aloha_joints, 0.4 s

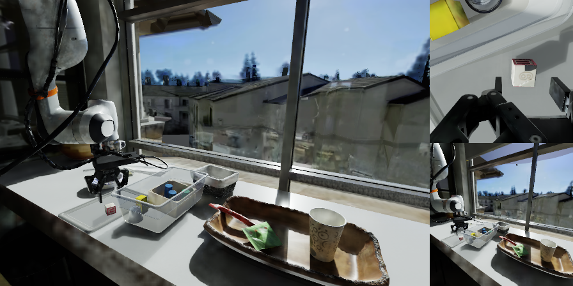R joints 22 17 3 -145 -5 162 -42, 406 208 62, 0 0 -100, -95 31 0, 59. Camera -13 -469 435, 84 49 -22, 50 -86 2
[0.392, 0.291, 0.059, -2.528, -0.091, 2.828, -0.733, 0.66]

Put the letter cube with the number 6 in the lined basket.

[0.413, 0.297, 0.041, -2.528, -0.099, 2.836, -0.719, 0.66]
